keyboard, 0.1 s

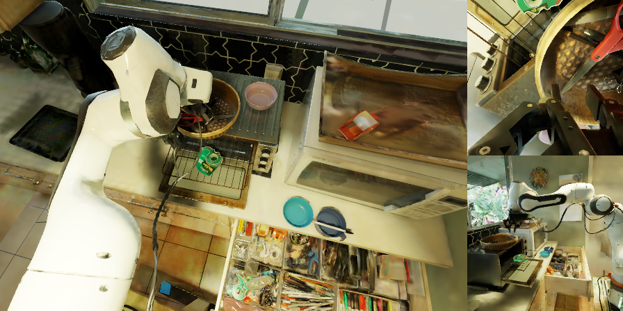R -72 526 415, 32 90 29, -55 -7 83, 34. Camera 882, 0 89 46, 100 0 0

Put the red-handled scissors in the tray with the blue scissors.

> a6 f1 w4 e3 j1 x1
